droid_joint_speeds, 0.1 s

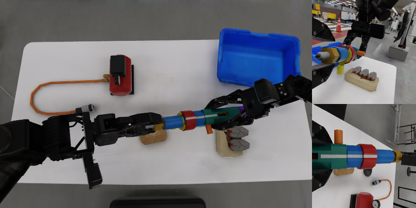R joints 68 -147 -7 -75 -87 -50 53, 438 -163 202, -16 78 -61, 98 19 0, 46. L joints -30 49 -39 -104 -22 -38 -32, 409 4 272, 19 -92 -34, -26 29 -92, 43. Camera 302 -1 849, 27 1 -96, 0 -100 -1

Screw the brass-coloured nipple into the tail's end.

[0.00, 0.00, 0.00, 0.00, 0.00, 0.00, 0.00, 0.66, 0.04, 0.00, 0.00, -0.04, 0.20, 0.12, -0.10, 0.57]
